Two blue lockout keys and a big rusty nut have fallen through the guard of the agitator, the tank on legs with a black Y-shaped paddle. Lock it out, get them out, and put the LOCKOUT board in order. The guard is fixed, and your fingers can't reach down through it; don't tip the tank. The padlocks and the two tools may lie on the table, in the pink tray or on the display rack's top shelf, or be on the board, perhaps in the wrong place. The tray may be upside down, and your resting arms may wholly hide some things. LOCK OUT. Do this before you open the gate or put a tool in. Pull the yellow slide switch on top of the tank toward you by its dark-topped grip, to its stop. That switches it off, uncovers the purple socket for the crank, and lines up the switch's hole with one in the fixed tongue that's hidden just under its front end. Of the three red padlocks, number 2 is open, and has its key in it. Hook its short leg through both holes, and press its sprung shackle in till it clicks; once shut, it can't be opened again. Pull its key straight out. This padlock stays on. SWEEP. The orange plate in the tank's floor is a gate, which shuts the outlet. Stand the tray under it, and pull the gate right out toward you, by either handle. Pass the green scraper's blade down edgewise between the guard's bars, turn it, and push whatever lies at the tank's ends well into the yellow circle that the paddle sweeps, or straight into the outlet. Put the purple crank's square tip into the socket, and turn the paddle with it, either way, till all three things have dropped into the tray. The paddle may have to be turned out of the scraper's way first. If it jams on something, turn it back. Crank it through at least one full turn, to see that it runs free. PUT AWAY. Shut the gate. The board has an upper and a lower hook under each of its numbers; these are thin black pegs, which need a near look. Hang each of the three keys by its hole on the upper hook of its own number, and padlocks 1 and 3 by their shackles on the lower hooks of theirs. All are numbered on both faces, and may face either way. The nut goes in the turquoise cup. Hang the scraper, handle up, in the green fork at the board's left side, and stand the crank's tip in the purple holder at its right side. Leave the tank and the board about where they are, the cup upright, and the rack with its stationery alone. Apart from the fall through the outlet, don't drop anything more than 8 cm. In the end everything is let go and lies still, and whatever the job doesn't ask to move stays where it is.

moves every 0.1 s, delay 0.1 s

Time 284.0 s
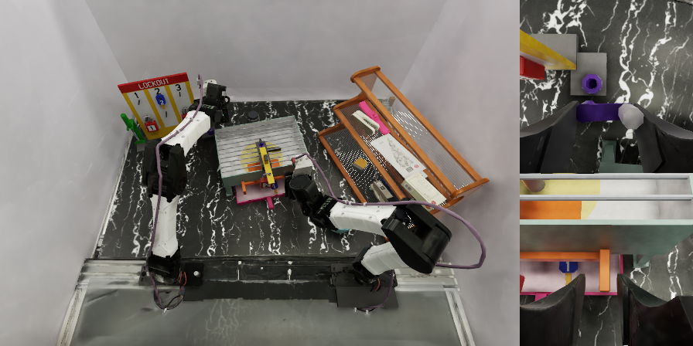C558 R521720377478543588597499524036 L447714440475563574595502531057

R502500495 L494499516503498499490
R503498493 L493495517504498499490
R504496486 L495493516504498499490
R506493481 L497493516504499499490
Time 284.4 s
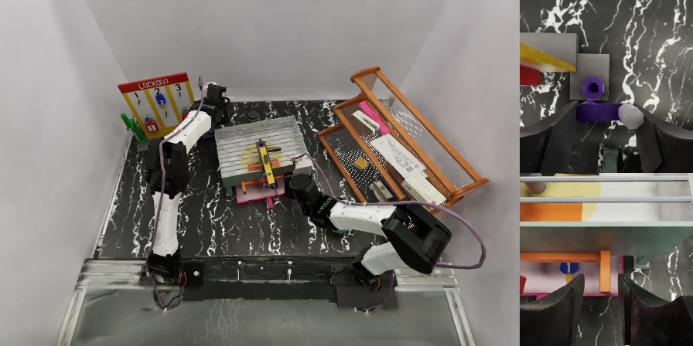C558 R521719377478542588597499524036 L446717443474564573595502532057

R507495473 L498493513504499499490
R507500467498501497500 L498494511503499499490
R502516463499502495500 L497494511503499499490
R498530460499503494500 L497494512504499499490
